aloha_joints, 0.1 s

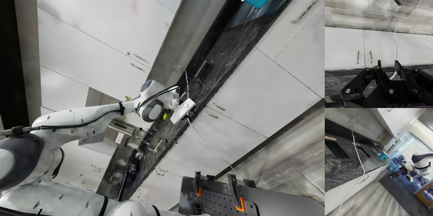R joints 16 1 -23 -143 40 146 -74, 497 -16 101, 18 33 -93, -56 81 17, 40. Camera 132 -454 406, 57 79 -21, 24 -40 -89
[0.273, 0.024, -0.400, -2.488, 0.700, 2.540, -1.300, 0.45]

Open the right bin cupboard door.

[0.250, 0.190, -0.399, -2.361, 0.868, 2.510, -1.496, 0.45]
